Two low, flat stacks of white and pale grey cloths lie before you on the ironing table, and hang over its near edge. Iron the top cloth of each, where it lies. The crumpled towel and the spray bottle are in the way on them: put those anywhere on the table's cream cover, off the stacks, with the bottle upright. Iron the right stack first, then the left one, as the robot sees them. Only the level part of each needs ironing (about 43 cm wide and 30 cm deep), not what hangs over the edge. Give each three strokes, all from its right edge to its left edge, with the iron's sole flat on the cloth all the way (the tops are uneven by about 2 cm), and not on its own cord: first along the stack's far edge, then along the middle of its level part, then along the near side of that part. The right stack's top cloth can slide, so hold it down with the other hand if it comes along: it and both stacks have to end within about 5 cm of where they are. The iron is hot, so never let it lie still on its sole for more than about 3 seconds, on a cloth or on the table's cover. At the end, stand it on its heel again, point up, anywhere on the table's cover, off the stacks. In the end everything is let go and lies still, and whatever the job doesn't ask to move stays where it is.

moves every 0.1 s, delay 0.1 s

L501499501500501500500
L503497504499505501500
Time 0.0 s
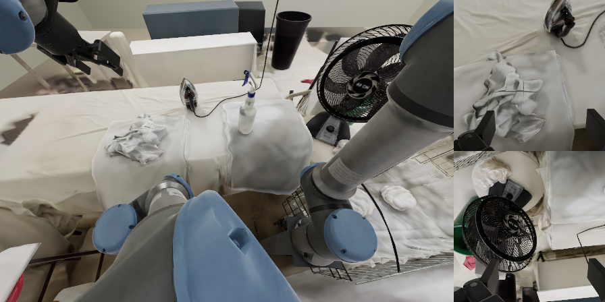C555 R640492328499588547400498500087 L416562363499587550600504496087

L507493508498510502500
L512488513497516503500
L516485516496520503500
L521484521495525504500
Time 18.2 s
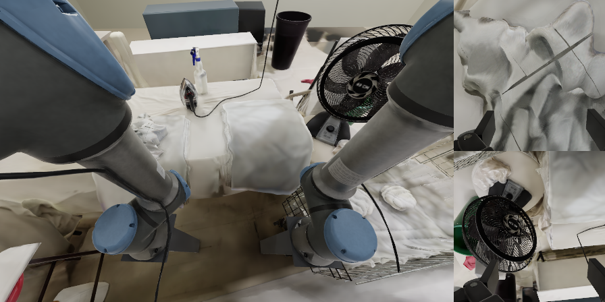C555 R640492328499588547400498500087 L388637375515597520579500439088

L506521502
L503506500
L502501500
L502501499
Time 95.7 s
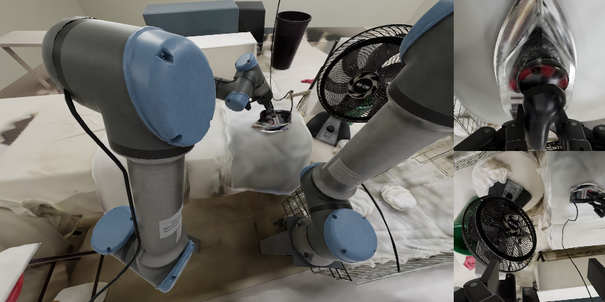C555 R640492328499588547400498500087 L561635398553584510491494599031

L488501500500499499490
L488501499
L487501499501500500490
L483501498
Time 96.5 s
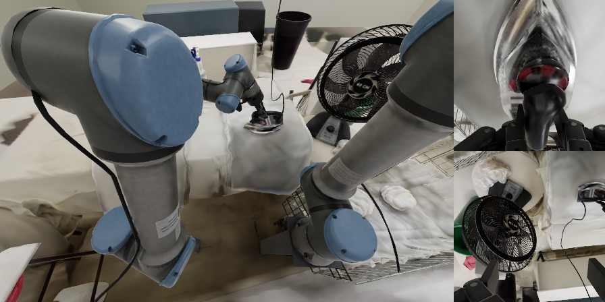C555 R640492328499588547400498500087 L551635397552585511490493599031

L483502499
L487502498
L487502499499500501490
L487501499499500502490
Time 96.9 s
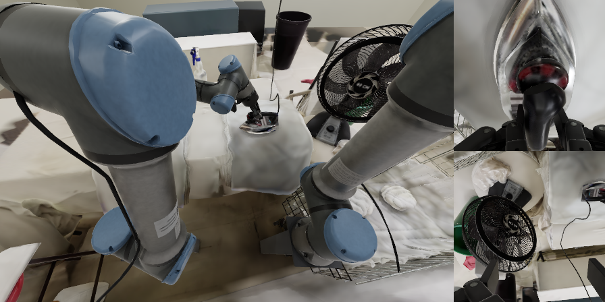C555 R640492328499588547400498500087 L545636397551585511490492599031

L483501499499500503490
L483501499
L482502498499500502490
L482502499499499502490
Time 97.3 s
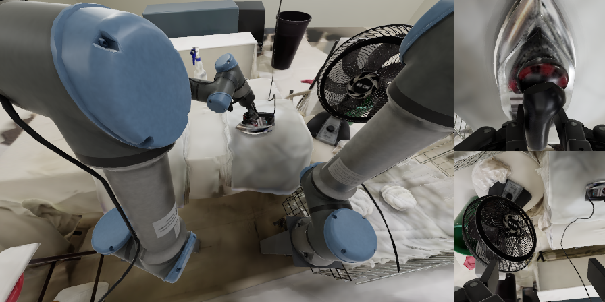C555 R640492328499588547400498500087 L540636396548587511491493599031

L482501499499499503490
L482501499
L487501499499500502490
L487502499498500501490
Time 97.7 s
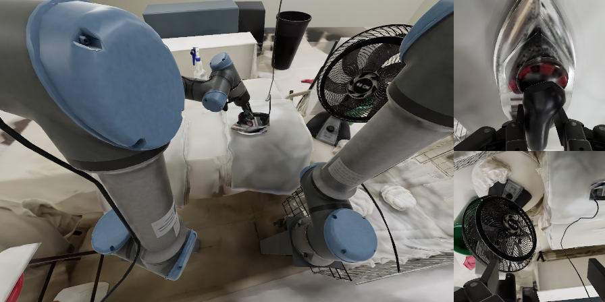C555 R640492328499588547400498500087 L534636396546588511490493599031

L487502499498500502490
L482502500498500501490
L483502499498500502490
L482502499497500501490
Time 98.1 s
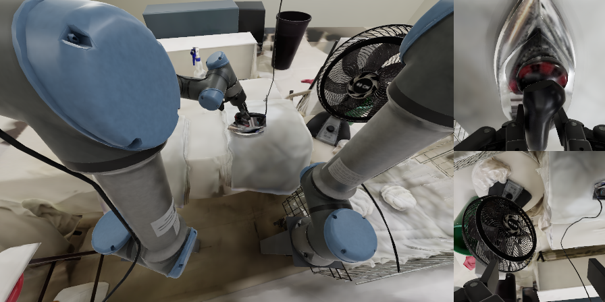C555 R640492328499588547400498500087 L529636396544589509490495599031

L483502499497500502490
L482502500497500501490
L483502499498500502490
L487502500
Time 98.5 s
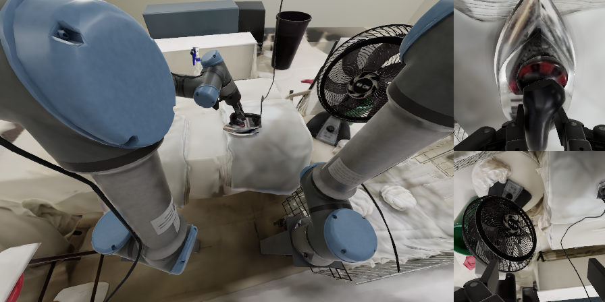C555 R640492328499588547400498500087 L523636396542590506491498600031

L487502499499500501490
L486502499498500501490
L482502498
L483503498498500502490
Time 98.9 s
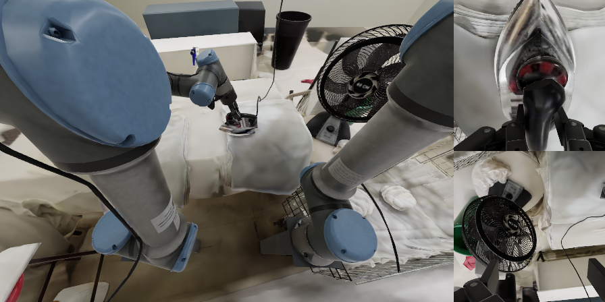C555 R640492328499588547400498500087 L518637395541591505491499600031

L482503499
L483503499498500502490
L481503499
L482503498498500502490
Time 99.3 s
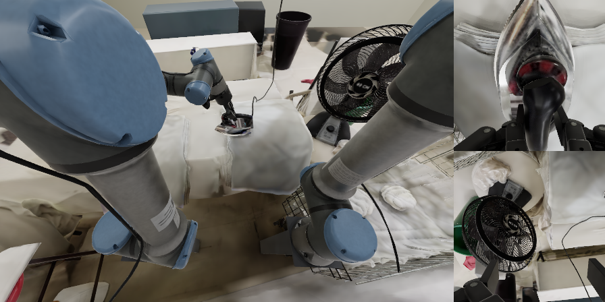C555 R640492328499588547400498500087 L512637395539592503491500600031

L486503499
L487503498
L485503498
L482503497
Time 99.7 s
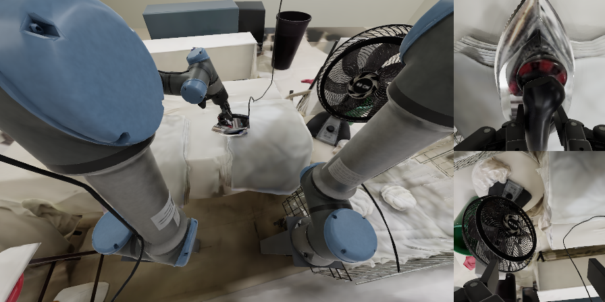C555 R640492328499588547400498500087 L507637395538593503491501600031

L482503497498499501490
L482503497
L482503497
L482503498
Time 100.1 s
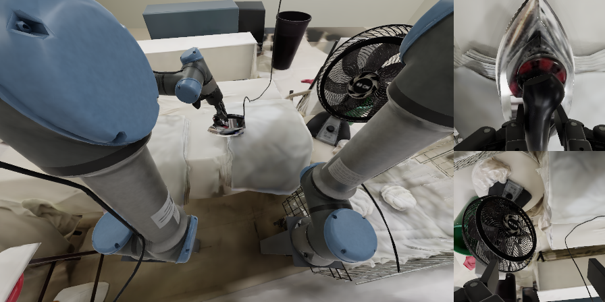C555 R640492328499588547400498500087 L501637394537593502490502600031

L482503498
L488502498
L489494498499500505490
L489486498499500509490
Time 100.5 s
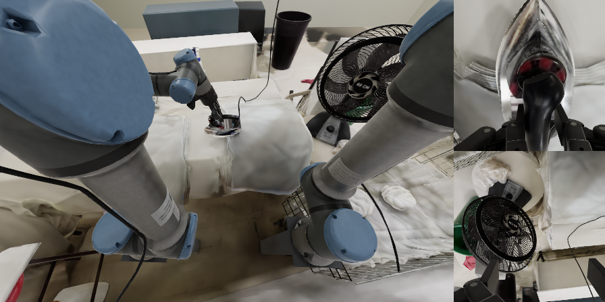C555 R640492328499588547400498500087 L496637394536593502490502600031

L485473501500497511490
L485467503500494510490
L472462509501492509490
L459461512501492510490
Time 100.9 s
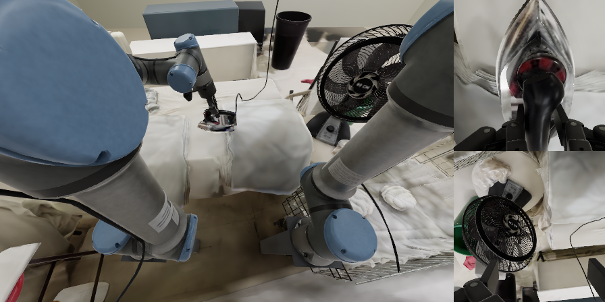C555 R640492328499588547400498500087 L491628394524597503486501599031

L448460515501491510490
L449459515501491510490
L467474510501494506490
L486489505500497502490
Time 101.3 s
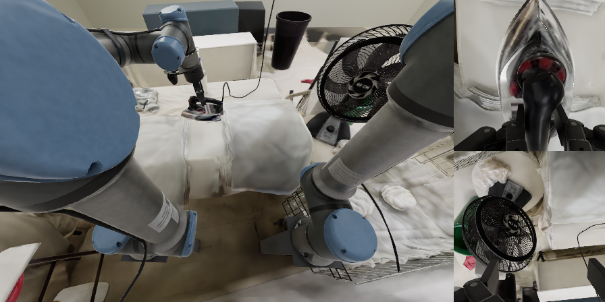C555 R640492328499588547400498500087 L474614399512599506476497597031

hold
hold
hold
hold
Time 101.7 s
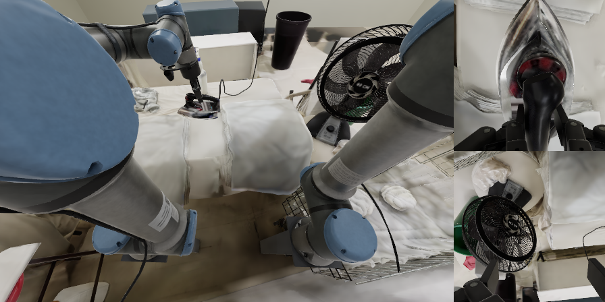C555 R640492328499588547400498500087 L472612400511599506474497597031

hold
hold
hold
hold
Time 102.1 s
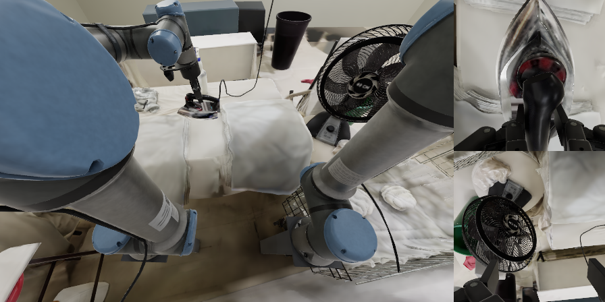C555 R640492328499588547400498500087 L472612400511599506474497597031

hold
hold
hold
hold
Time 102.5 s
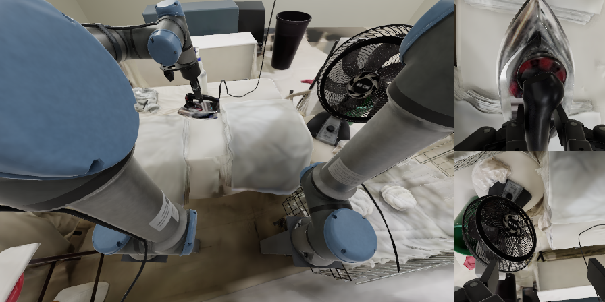C555 R640492328499588547400498500087 L472612400511599506474497597031

L494503503500501500490
L480511510500503499490
L459521519500505498490
L441531524500507497490
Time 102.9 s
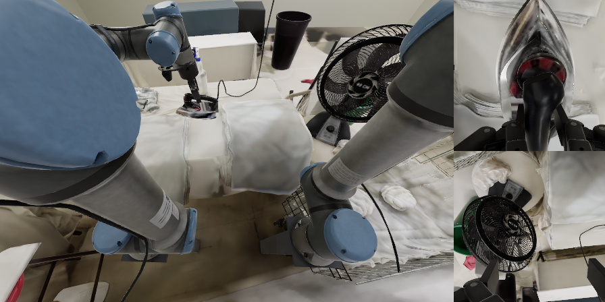C555 R640492328499588547400498500087 L468614402512599506476497597031

L428537525501508496490
L424538522501509495490
L427536517502508495490
L440530510502507496490
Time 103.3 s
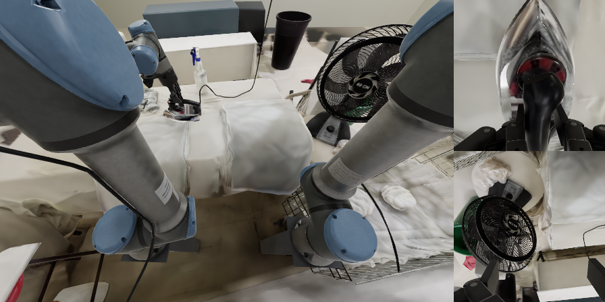C555 R640492328499588547400498500087 L443627411517598505486497599031

L460520505502504498490
L482509501
L496503500
hold
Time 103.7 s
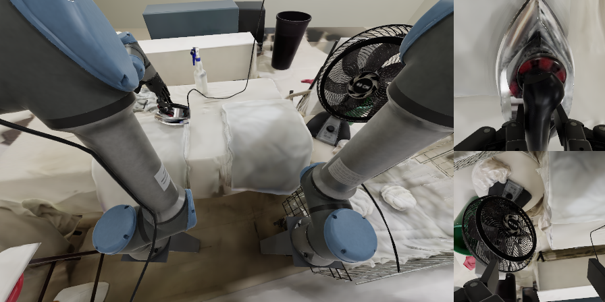C555 R640492328499588547400498500087 L429633413520598506490496599031

hold
hold
hold
hold
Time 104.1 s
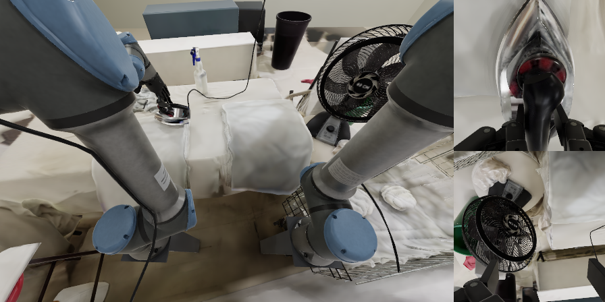C555 R640492328499588547400498500087 L429633413520598506490496599031

hold
hold
hold
hold
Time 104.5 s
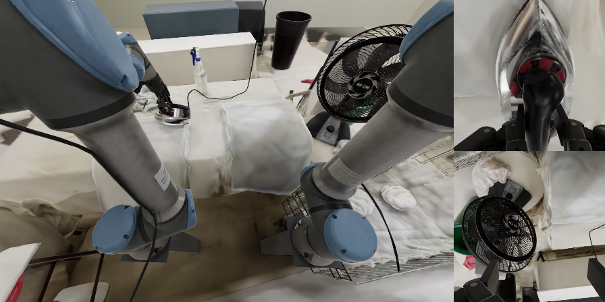C555 R640492328499588547400498500087 L429633413520598506490496599031

hold
hold
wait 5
L502506500500500496490
L503511500500501492490
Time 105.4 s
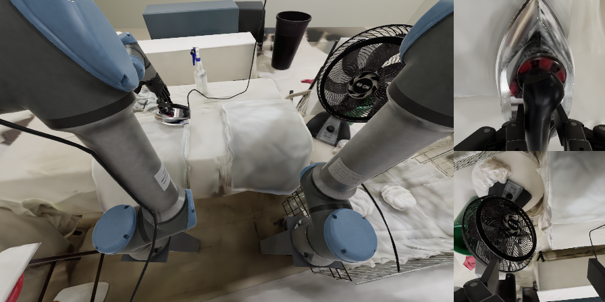C555 R640492328499588547400498500087 L429634413521598506490496599031

L503516500500501490490
L502512500501500492490
L503507500501500490490
L503502500501500487490
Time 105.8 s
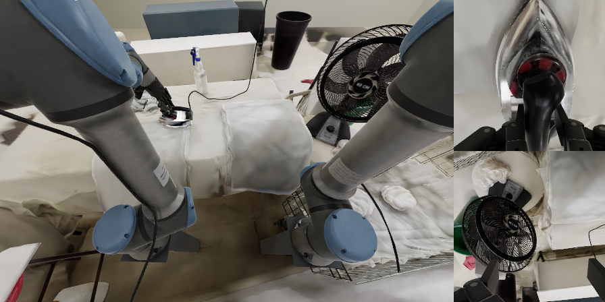C555 R640492328499588547400498500087 L431638413531595507491496599031

L504499500501501484490
L503498501502500484490
L501501501501500490490
L499506501500500496490
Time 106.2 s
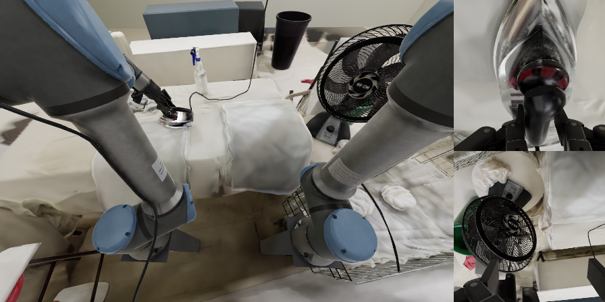C555 R640492328499588547400498500087 L432638413548587508491496599031

L500512499499500501514
L501515500500500501507
L503513499500500500507
L500500500
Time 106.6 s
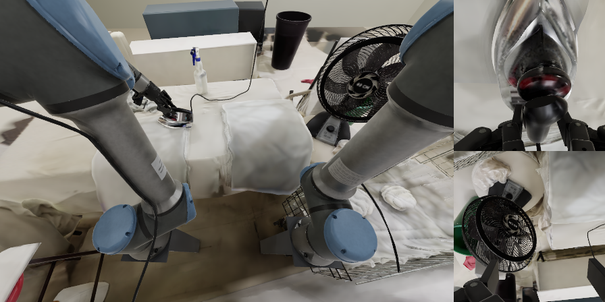C555 R640492328499588547400498500087 L432640414549587508491496599038

L500500500
L499490500
hold
L499498500
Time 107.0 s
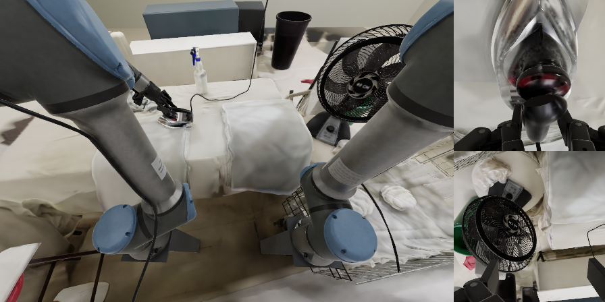C555 R640492328499588547400498500087 L433640414550586508491496599037

L500497500
L501504500
L502510499
L503511499
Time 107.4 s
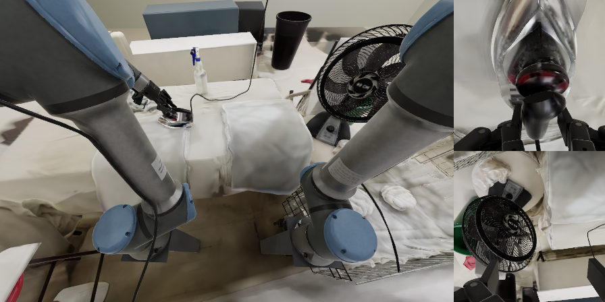C555 R640492328499588547400498500087 L433640414550586508491496599037

L504506499
L502502500500500500463
L501502499500500500463
L495501498500500503464
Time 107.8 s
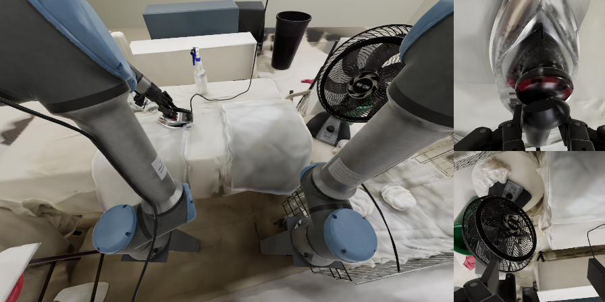C555 R640492328499588547400498500087 L433641414549587509491495599033

L490500497499500506470
L484500497499499506470
L483500497500499503470
L481500497
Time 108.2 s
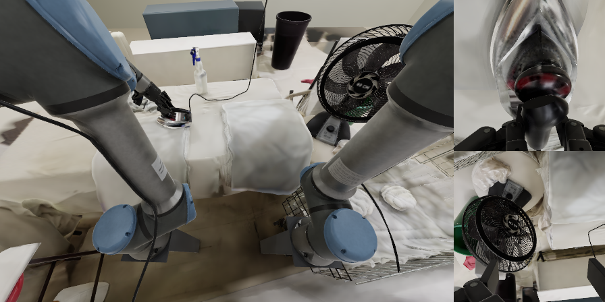C555 R640492328499588547400498500087 L430641413545589509491495599031

L481500496
L482500496500500501490
L481499497
L481499497501500502490
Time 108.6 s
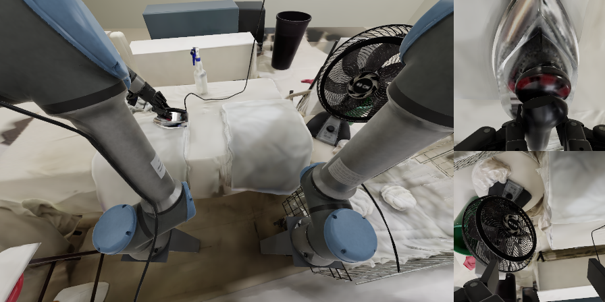C555 R640492328499588547400498500087 L425641412545589510490494599031

L481499497
L487500498
L487500498
L485499498501500501490
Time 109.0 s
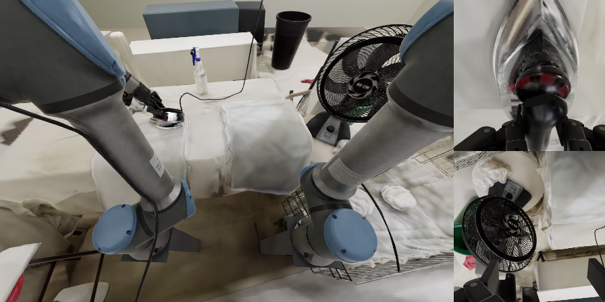C555 R640492328499588547400498500087 L419640412544589510490493599031

L481499498
L482499498502500500490
L483499497
L483499498
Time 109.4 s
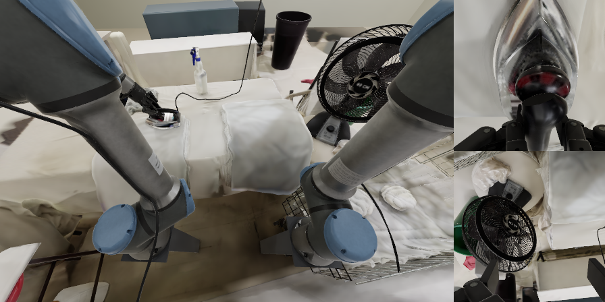C555 R640492328499588547400498500087 L413640411543589512491492599031

L484499497501500499490
L482499498
L488499498
L488500499
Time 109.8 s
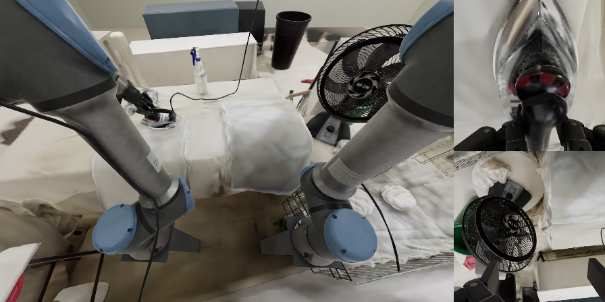C555 R640492328499588547400498500087 L408640410544589513490491599031

L486500499
L482499499
L482500499
L483500499
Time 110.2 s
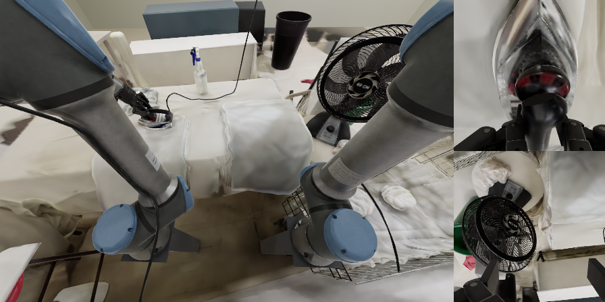C555 R640492328499588547400498500087 L403639409544589513490491599031

L483500499
L482499498499500499490
L482499499
L487500499
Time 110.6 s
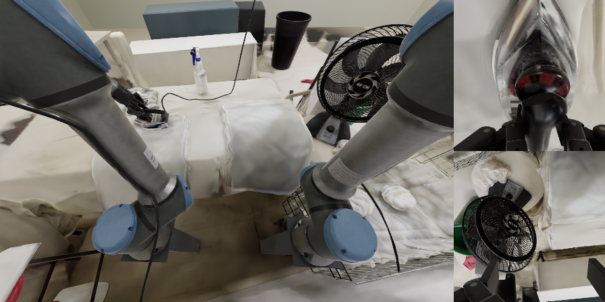C555 R640492328499588547400498500087 L397639409545589512490491599031

L488500500
L486500499499499501490
L482500500
L482500499498500501490
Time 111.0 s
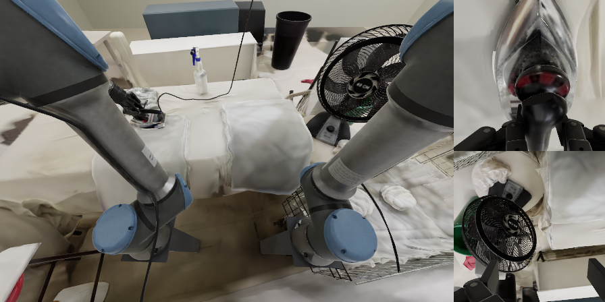C555 R640492328499588547400498500087 L392639409544589512490492599031

L482500499
L482500499498500501490
L483500499
L483500499498500501490
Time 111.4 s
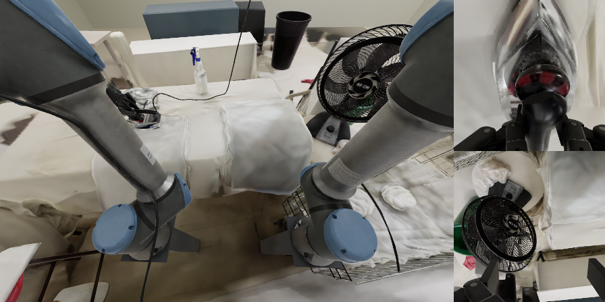C555 R640492328499588547400498500087 L386639408544589510490494599031

L487500499
L487500500498500501490
L486500500
L482500499498500501490
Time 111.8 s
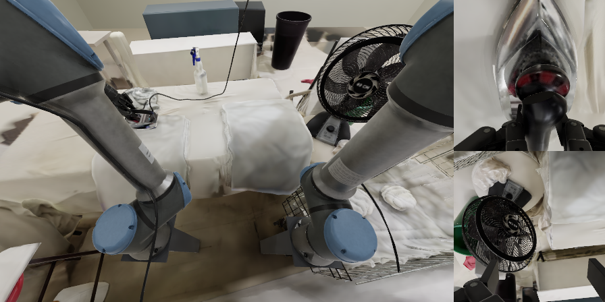C555 R640492328499588547400498500087 L381639408543590508490496599031

L482500499
L483500499498500501490
L483500499
L483500499498500501490
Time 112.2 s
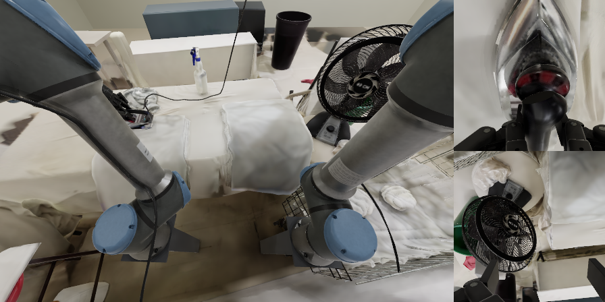C555 R640492328499588547400498500087 L375639408542591506490498599031

L482500499498500501490
L487500500
L487500499498499501490
L486500499
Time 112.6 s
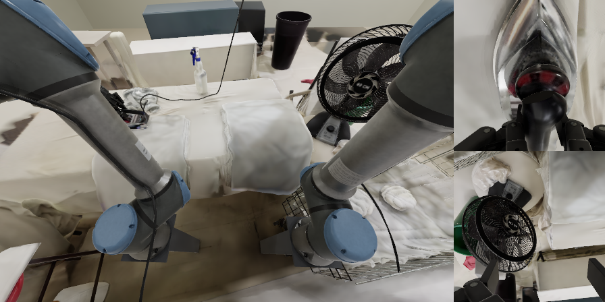C555 R640492328499588547400498500087 L370639408541591504490500600031

L482500499
L482501499499500501490
L483501499
L482501498498500502490
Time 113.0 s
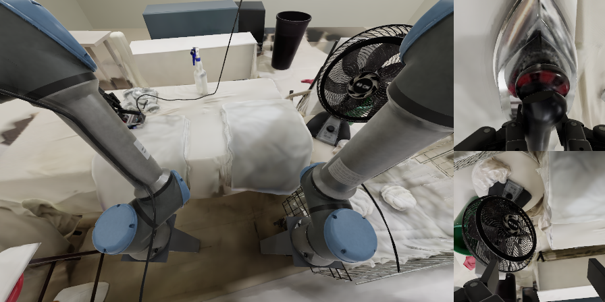C555 R640492328499588547400498500087 L364639407540592503490501599031

L482500498
L482500498
L487500499
L488500499499500501490
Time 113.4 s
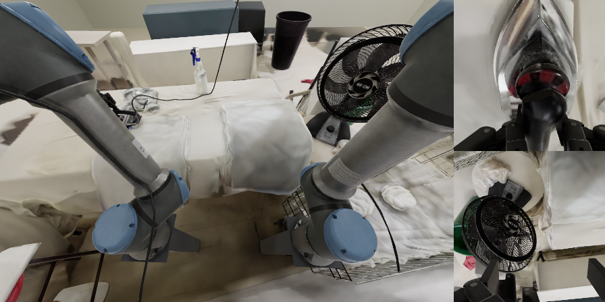C555 R640492328499588547400498500087 L358639407539592502490502599031

L486500499
L482500498
L482500498
L483500498500500501490
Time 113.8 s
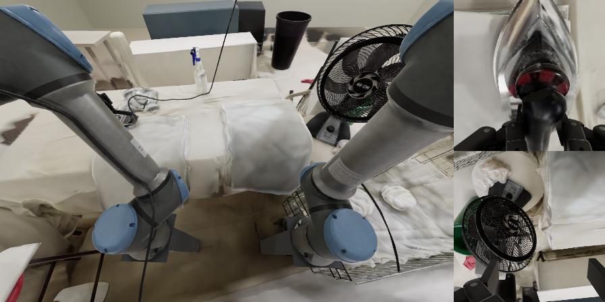C555 R640492328499588547400498500087 L353639407538593501490503599031

L483500498
L482500498499500502490
L481500498
L487500498
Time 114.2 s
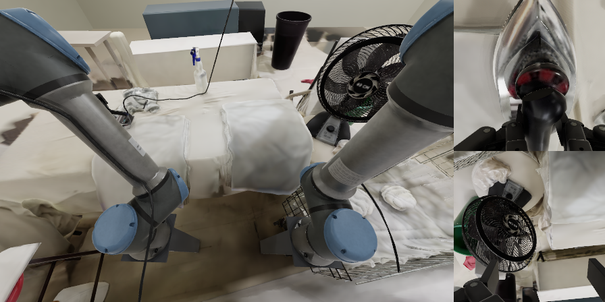C555 R640492328499588547400498500087 L347639406536593501490503599031

L487501498
L487500498
L482500498
L482500498500500501490
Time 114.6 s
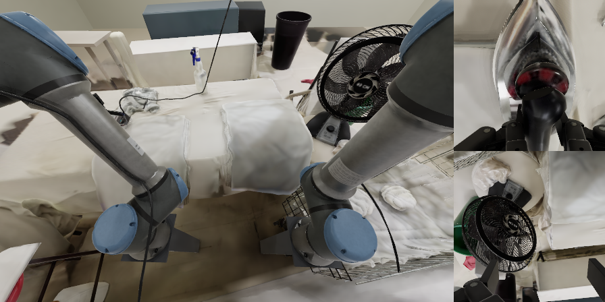C555 R640492328499588547400498500087 L343639405536593500490504599031

L482500498
L482500497
L482500497500500501490
L483500498
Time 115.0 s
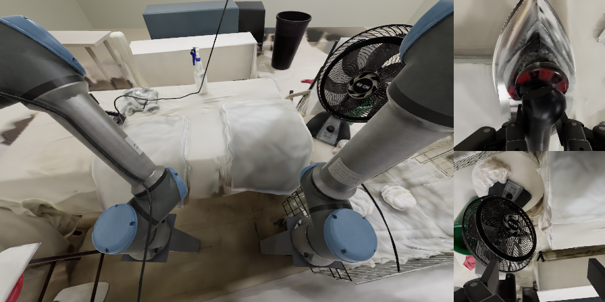C555 R640492328499588547400498500087 L337638405535594501490503599031

L487500498
L487500498
L486500498
L482500498
